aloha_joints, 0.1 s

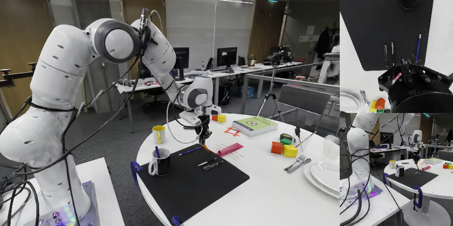R joints -14 30 18 -110 -14 139 13, 629 42 103, 1 0 -100, 2 100 0, 12. Camera 129 -579 578, 42 83 -36, 88 -47 -3
[-0.237, 0.531, 0.321, -1.919, -0.240, 2.431, 0.234, 0.13]

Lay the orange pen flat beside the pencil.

[-0.238, 0.521, 0.308, -2.048, -0.274, 2.560, 0.246, 0.00]
